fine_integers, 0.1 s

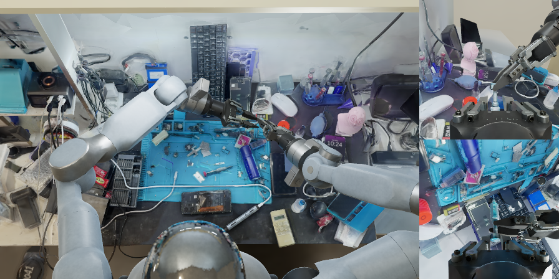R 525 -194 173, 74 41 -53, -9 85 53, 18. L 527 -178 155, -16 -90 -41, -99 12 12, 26. Camera 14 -15 1269, 38 -1 -93, -1 -100 1
52532,-19438,17282,1764,22082,6805,1823,52677,-17800,15510,14387,-15096,8005,2618

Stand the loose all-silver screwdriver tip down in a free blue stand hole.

53335,-21820,17471,1313,22134,6643,404,52625,-15902,15910,14615,-15147,7938,2632
